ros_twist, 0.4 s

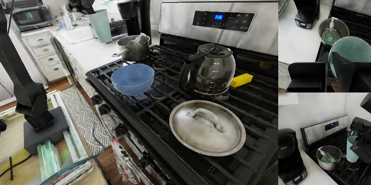R 368 188 284, 59 6 -80, 24 -97 10, 6. Camera 125 -503 367, 41 67 -61, 80 -59 -11

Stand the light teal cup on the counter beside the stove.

twist: {linear: {x: 0.001, y: 0.250, z: -0.053}, angular: {x: 0.00, y: -0.01, z: 0.40}}
gripper: {position: 0.000}
